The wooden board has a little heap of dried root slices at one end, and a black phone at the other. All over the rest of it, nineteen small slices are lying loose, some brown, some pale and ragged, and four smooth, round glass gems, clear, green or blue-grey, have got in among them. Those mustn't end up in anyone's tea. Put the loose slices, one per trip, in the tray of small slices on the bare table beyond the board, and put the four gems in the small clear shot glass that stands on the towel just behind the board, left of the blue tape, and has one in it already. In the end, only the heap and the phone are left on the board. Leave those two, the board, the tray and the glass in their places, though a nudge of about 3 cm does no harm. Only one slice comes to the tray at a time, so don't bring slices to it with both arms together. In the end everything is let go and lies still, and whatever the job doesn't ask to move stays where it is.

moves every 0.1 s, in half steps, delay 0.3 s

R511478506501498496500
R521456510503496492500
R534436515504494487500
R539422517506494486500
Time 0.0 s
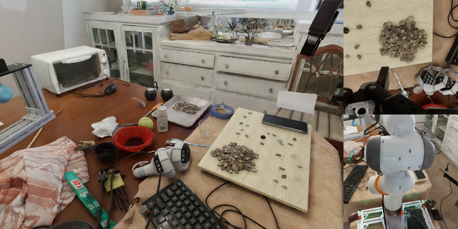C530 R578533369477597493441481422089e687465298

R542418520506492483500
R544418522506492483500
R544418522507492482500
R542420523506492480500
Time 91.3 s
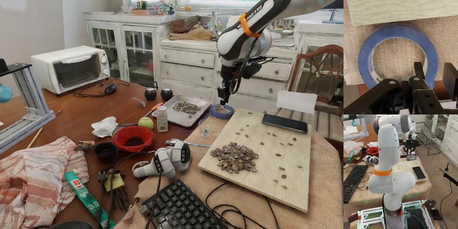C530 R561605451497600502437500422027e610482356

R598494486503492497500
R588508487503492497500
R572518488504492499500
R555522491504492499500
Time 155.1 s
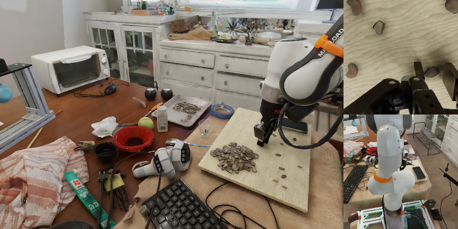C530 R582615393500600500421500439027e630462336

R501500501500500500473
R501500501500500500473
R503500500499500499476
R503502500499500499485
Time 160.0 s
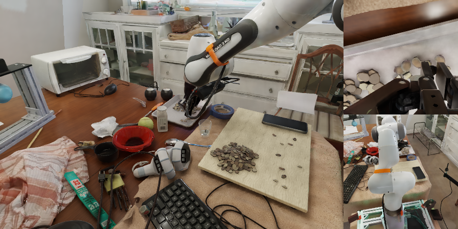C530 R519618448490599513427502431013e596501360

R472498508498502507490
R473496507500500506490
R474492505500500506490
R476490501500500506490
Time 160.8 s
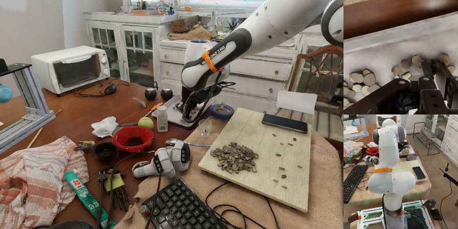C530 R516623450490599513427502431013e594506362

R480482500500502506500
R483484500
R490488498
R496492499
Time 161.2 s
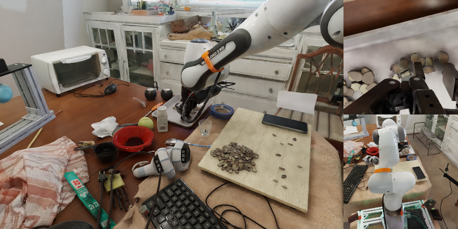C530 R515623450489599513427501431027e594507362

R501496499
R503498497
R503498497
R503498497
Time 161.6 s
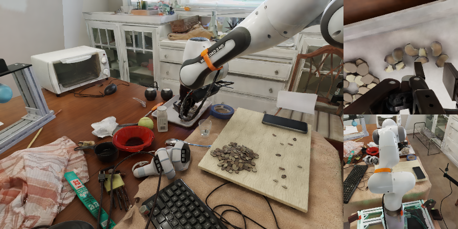C530 R513621450488598513427500432027e594506362

R503498497
R503498497
R503498497
R503498497
R503498497
R503498497
R516472490499498499500
R527446485
R541426476497498497500
R553414471496496496500
R570420463496494493500
R583432459497492491500
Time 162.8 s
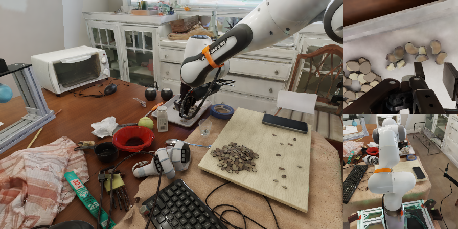C530 R514618450487598513426499432027e595503361

R595452455497492491500
R602470450497492491500
R604484449497492491500
R604490452499490493500
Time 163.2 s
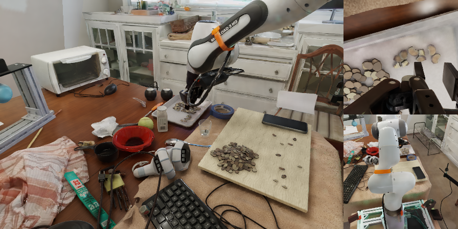C530 R521606445488599510426498433027e601492358

R601494455501490496500
R598494457504490496500
R598494460504492496500
R597492462504492499500
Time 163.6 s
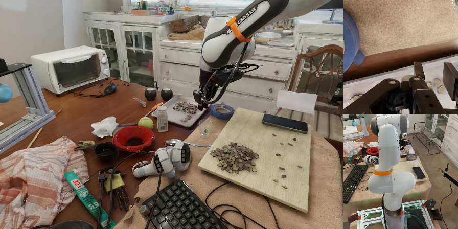C530 R535604437492600506427498432027e607482354

R594490464504492499500
R594490464504490499500
R592488466504490499500
R591488467504492499500
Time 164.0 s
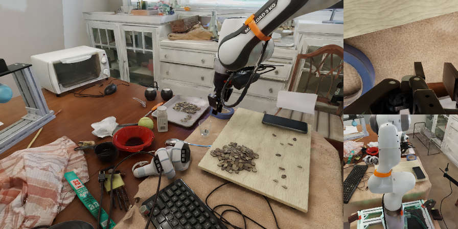C530 R549605430494600503428498431027e614475349

R591488470504492499500
R591488470504492499500
R589486471506492500500
R589486471506492500500
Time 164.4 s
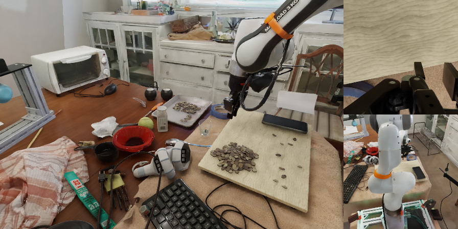C530 R562605422496600501429498430027e621469345

R588486473506492500500
R588486473506492500500
R587486474506492500500
R587486474506492500500
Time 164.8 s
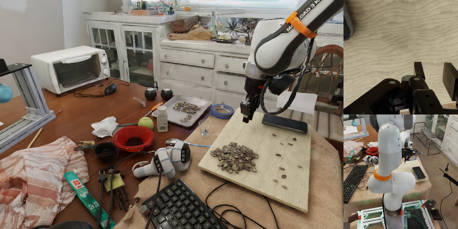C530 R575605415499600499430499429027e628464341

R577500481504492501500
R564510488506492503500
R548516498506492503500
R531522509507492502500
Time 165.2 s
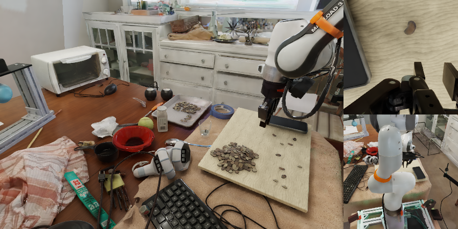C530 R589605408501600498431499428027e636461337

R517524517507494502500
R508522526508494503500
R504522530508496503500
R504522533508496503500
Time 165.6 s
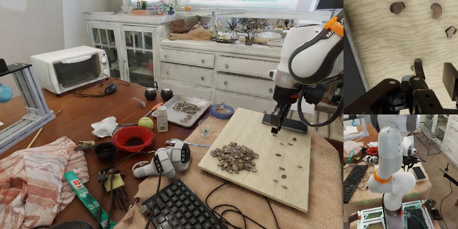C530 R597609403501600496432498427027e639460336

R501522533507496502500
R500522534507496502500
R498522535507498502500
R495520535507498502500
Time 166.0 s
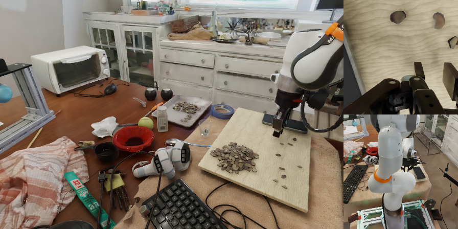C530 R598612401501600497432498427027e638460336

R495514535507498502500
R492510535507496504500
R491506537507496504500
R490502535507496504500
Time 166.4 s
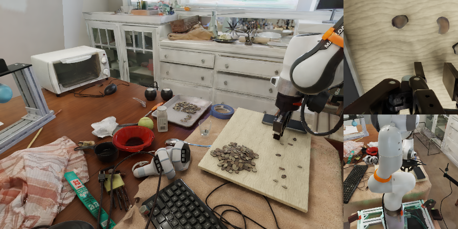C530 R599614401502600497432499427027e636461338

R492502535507496502500
R492502535507498502500
R494502531506498503500
R495504524
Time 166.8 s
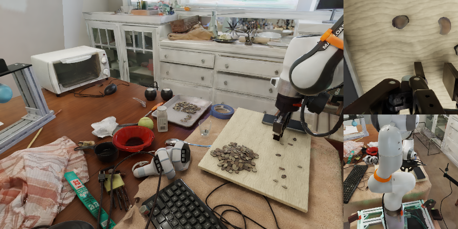C530 R599615402501600497432499426027e636461338

R496504516
R496502507
hold
hold
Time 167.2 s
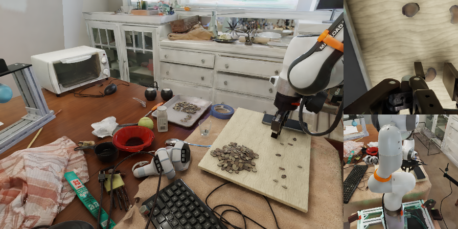C530 R598615405500600500433500426027e635462339

hold
hold
hold
hold
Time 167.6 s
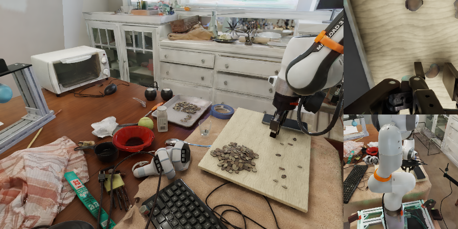C530 R598615406500600500433500426027e634462340

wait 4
R503500497499500499473
R503500497499500499473
R503500497499500499476
R503500497499500499486
R503500497499500499488
R503500497499500499488
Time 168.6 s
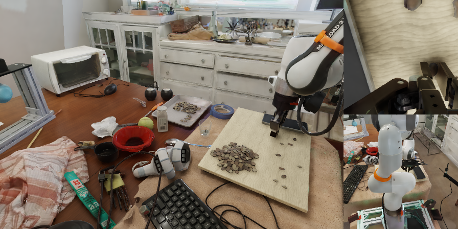C530 R598615406499600500433500426013e634462340

R503500497499500499488
R503500497
R503500497
R503500497
R503500497
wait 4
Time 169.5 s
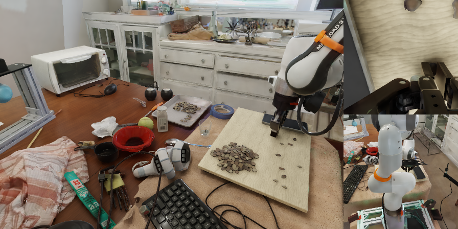C530 R598615406500600500433500426012e634462340

hold
hold
R491474506503500500490
R481448513504498501490
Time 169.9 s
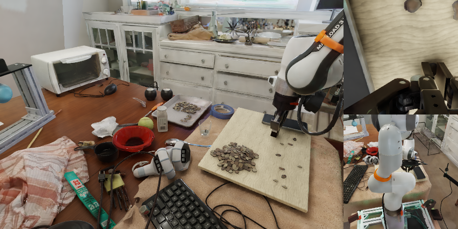C530 R598615406500600500434500425012e634462340

R460432522504496504490
R437420533507496507490
R420432541507496507490
R412448547507496507490
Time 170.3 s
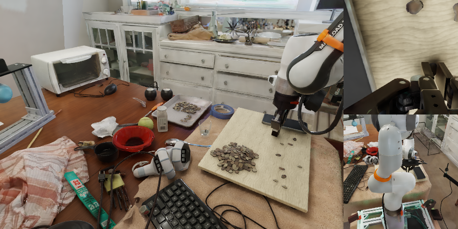C530 R598613406502600500434501425012e635462339

R406470550506496506490
R402486554506496506490
R397500555504496504490
R393508557504496504490
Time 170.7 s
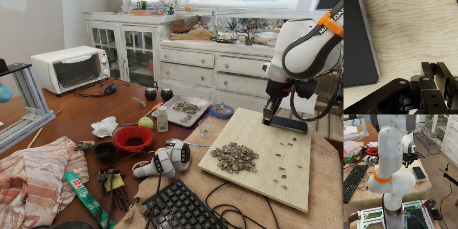C530 R589604411499600502436501424012e637461337

R392512558503496506490
R390512559503496506490
R390510559503494506490
R390508559504494507490
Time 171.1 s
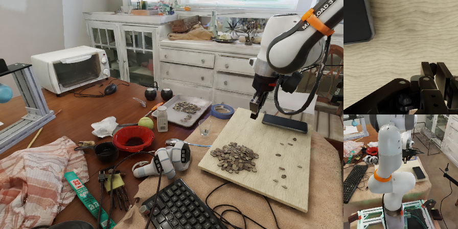C530 R578602417497600505437502422012e631463339

R389508558504494507490
R390508557504492507490
R390510557503492506490
R389510555503492506490
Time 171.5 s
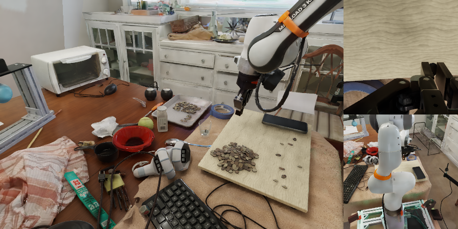C530 R566602425496600507439503421012e624467344

R388510557501494507490
R386512555503494509490
R386512555503494509490
R386512555503494509490
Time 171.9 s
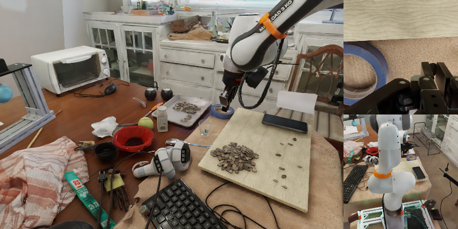C530 R554602432495599509441504420012e617472348

R388516554501494507490
R388522554501494507490
R390534554503494509490
R392546552501494510490
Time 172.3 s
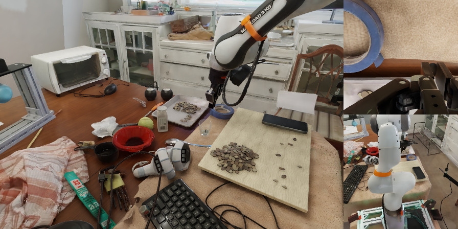C530 R541602439493599511443505418012e611478352

R400562547501494510490
R412568541500496508490
R427562534500496508490
R440556528500498508490
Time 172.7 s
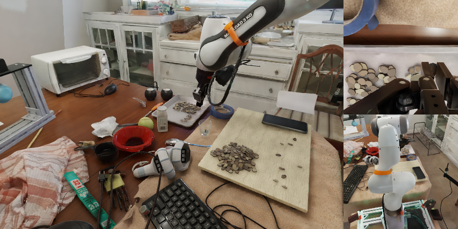C530 R529604446491599514445507417012e604487356

R449548522497498508490
R455540516497500508490
R457536514497500508490
R462532509497500508490
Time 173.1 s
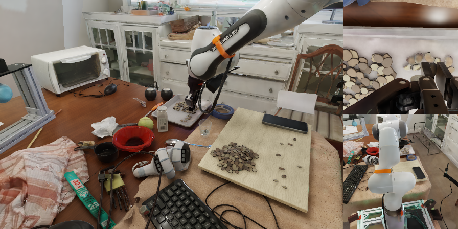C530 R522612450491598515447508416012e599496360

R465528507497500508490
R466528505497500508490
R467526504497500508490
R469524502496500510490
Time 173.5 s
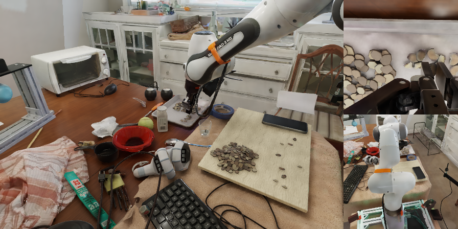C530 R520616452491598515447508416012e597501362

R472520502496500510490
R473518501497502508490
R476514501497500508515
R475512500497500508515
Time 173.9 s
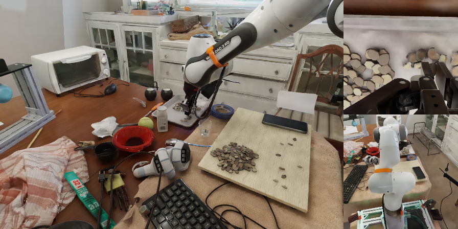C530 R519619452491598515447508415012e596503363

R475512500497500508515
R476512498497500508507
R480510500497500506500
R486508503
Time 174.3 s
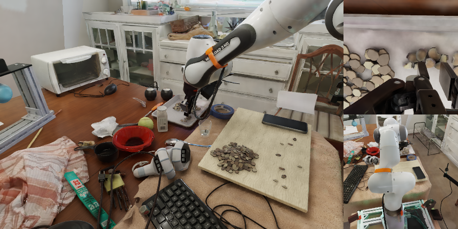C530 R518619452490598515447508415023e596504363

R493504504
R497502503
hold
hold
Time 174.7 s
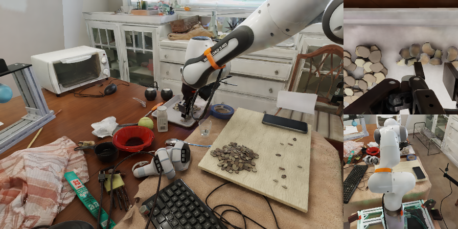C530 R516621452488598514446505416027e596506364

hold
hold
hold
hold
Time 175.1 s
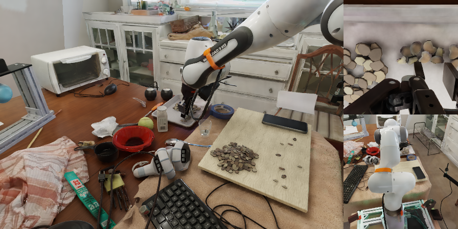C530 R515621453487598514447505416027e596507364

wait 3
R513472490
R524446482499498499500
R537422472497496497500
R553408460496496496500
R571412447494496494500
R586422436493496493500
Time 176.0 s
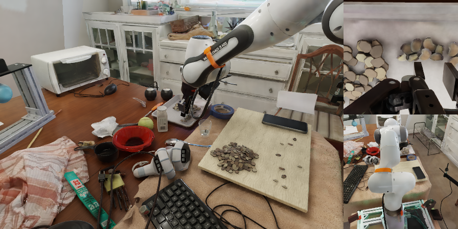C530 R515619453487598514447505415027e597505364

R598444426493494490500
R606460422493494490500
R610476421496494490500
R611484422497496491500
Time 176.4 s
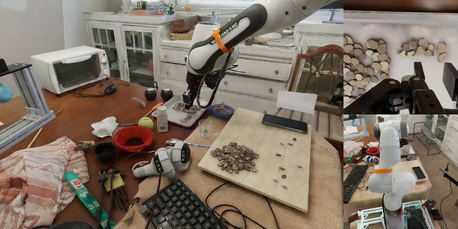C530 R521607449486598512449504414027e601494360

R608488425499496493500
R607488426500494494500
R604488429500494494500
R603486431502494493500
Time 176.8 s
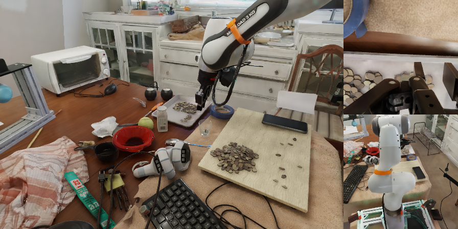C530 R533605439490599508451502413027e608483355

R601484432503494494500
R601484432501494496500
R600484433501494496500
R600484433501494496500
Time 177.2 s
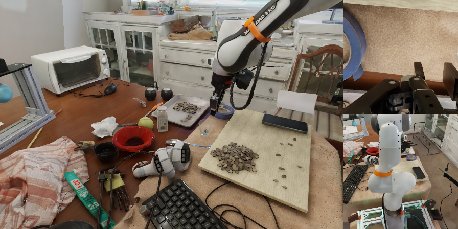C530 R546605430492600505453501412027e614476351

R598484435503494497500
R597484436503496497500
R596482435501496499500
R596482435501494499500
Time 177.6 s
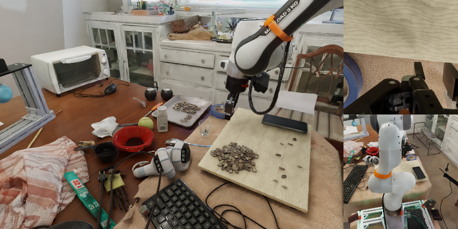C530 R558605421495600503456501410027e621469346

R594482436501494499500
R594482439503494497500
R594482439503494497500
R591482439
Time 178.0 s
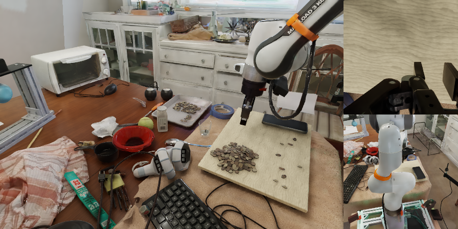C530 R571605412497600501457500410027e628464341

R591484439501496499500
R588486439501496499500
R581498446
R568508456501496501500
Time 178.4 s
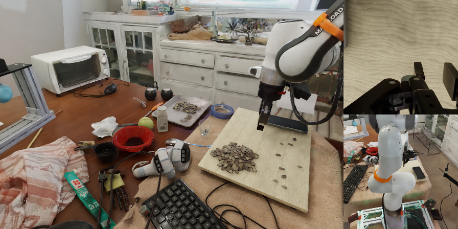C530 R583605403499600500460500408027e636460335

R554514464
R538522476
R526522489
R516522496
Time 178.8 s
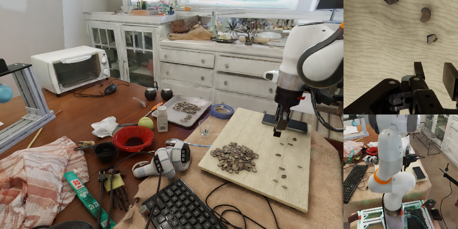C530 R594607395501600498461499408027e643458331

R511520503
R508522506
R507522507
R506522506
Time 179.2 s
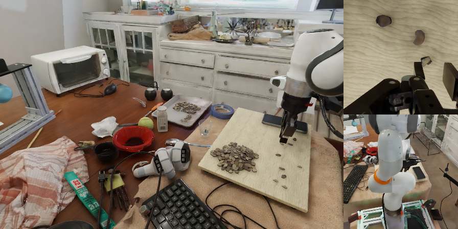C530 R598610392500600498462499407027e643458331

R504522507
R504518507
R501512507
R501506507
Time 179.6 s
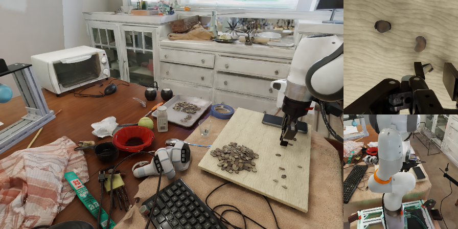C530 R599613391500600499463499407027e641459333

R498502507
R498500507
R498500507
R500500506
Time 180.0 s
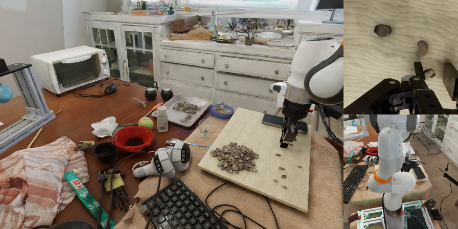C530 R599615391501600498462499407027e640459334

hold
hold
hold
hold
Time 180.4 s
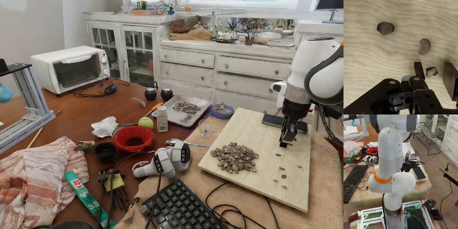C530 R599615392500600500462500407027e640459334

hold
hold
hold
hold
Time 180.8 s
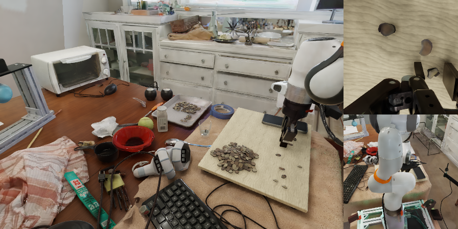C530 R599615392500600500462500407027e640459334

hold
R500500500501500499473
R500502500501500499473
R500502500501500499476
R500502500500500500485
